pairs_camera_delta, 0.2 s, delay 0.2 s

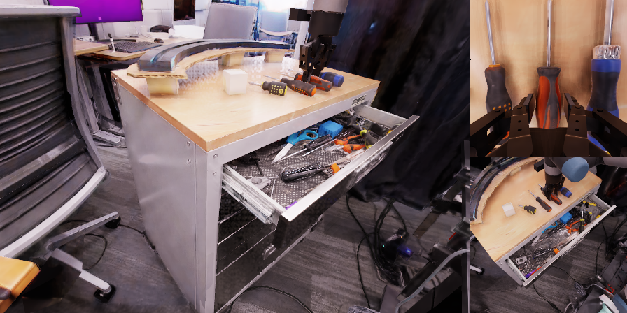R 209 -217 631, -8 83 56, 76 -31 57, 37. Camera 186, 8 -82 -56

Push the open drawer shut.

position x=+3 y=-20 z=-14 rotation rx=+0.3 ry=-0.2 rz=+0.3 grip=+5
